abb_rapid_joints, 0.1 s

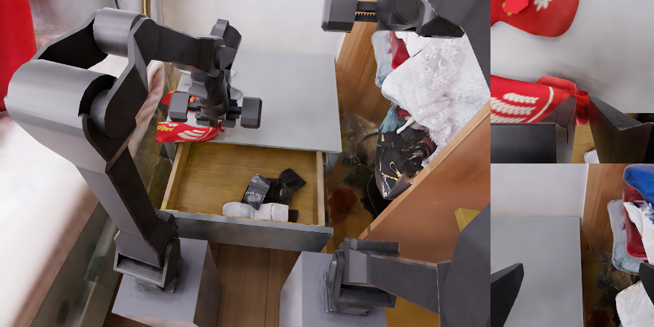R joints 1 70 74 -44 1 0, 353 -159 615, 77 -1 -64, -1 -100 1, 86. L joints -11 95 55 -35 -3 -11, 325 104 363, 26 0 -97, 0 -100 0, 7. Camera -108 0 879, 55 6 -84, 11 -99 0
T_ROB_R: MoveAbsJ [0.7,69.6,73.6,-43.8,1.0,0.4], vmax, fine, tool0;
T_ROB_R: g_MoveTo 85.9;
T_ROB_L: MoveAbsJ [-11.3,95.4,55.0,-35.1,-3.0,-10.8], vmax, fine, tool0;
T_ROB_L: g_MoveTo 7.2;

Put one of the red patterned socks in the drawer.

T_ROB_R: g_MoveTo 85.7;
T_ROB_L: MoveAbsJ [-11.6,94.5,55.2,-36.3,-2.9,-10.6], vmax, fine, tool0;
T_ROB_L: g_MoveTo 0.0;
